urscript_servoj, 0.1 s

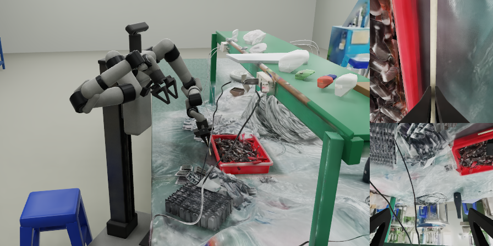R joints 48 80 113 -139 22 -67 -92, 283 -246 373, 59 0 -81, -2 100 -2, 89. L joints -28 24 -63 -116 20 89 4, 368 15 68, 30 0 -95, -89 -37 -28, 4. Camera 900 -1702 840, -34 88 -34, 93 36 0
servoj([0.8391, 1.3885, 1.9684, -2.4343, 0.3926, -1.1715, -1.6013]) # right
rq_move(1) # right
servoj([-0.4829, 0.4165, -1.0974, -2.0261, 0.3410, 1.5546, 0.0758]) # left
rq_move(243) # left

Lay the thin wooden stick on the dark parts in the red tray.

servoj([-0.6809, 0.4486, -1.1492, -1.9666, 0.3642, 1.4536, -0.0883]) # left
rq_move(255) # left
